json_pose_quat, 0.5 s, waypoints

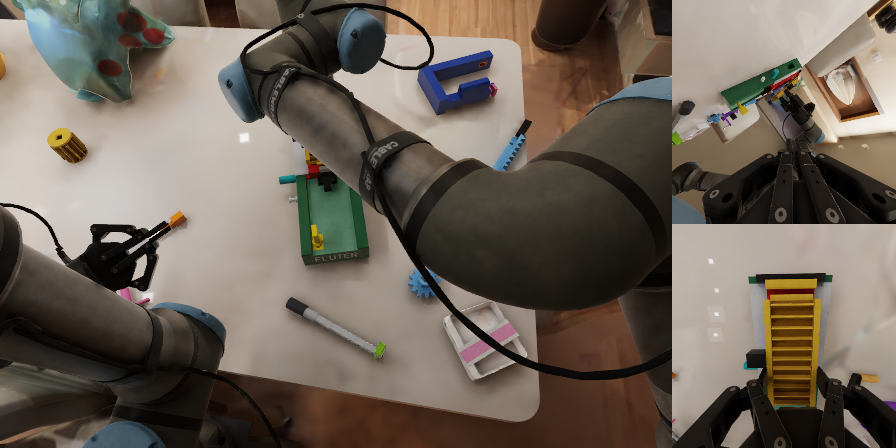R 599 178 102, -12 -3 -99, 26 -97 -1, 71. L 330 381 191, 75 -67 1, 55 63 55, 5. Camera 84 12 758, 45 15 -88, 16 -98 -8
{"right": {"position": [0.599, 0.178, 0.102], "rotation": [0.005, 0.990, 0.130, -0.061], "gripper": 0.071}, "left": {"position": [0.330, 0.381, 0.191], "rotation": [0.707, 0.430, 0.559, -0.053], "gripper": 0.005}}

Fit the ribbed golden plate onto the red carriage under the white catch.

{"right": {"gripper": 0.030}, "left": {"position": [0.344, 0.393, 0.166], "rotation": [0.657, 0.460, 0.584, -0.125], "gripper": 0.006}}
